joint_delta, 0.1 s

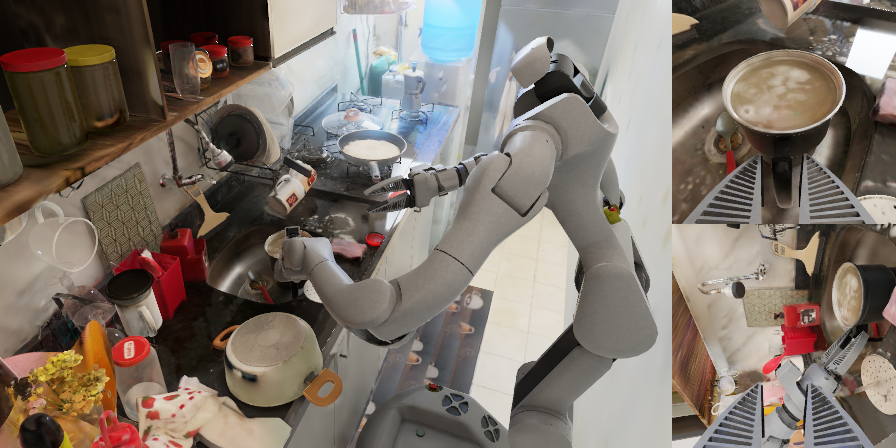R joints -94 12 32 -136 121 -66 -25, 357 -112 212, 79 60 -15, -17 -2 -99, 43. L joints 18 49 56 -103 -41 37 -17, 543 7 3, 37 -60 -71, -86 -51 -1, 39. Camera 15 1003 934, 30 -77 -56, -93 -37 0

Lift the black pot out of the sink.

R500500500500500500500502 L495498502508501497489461
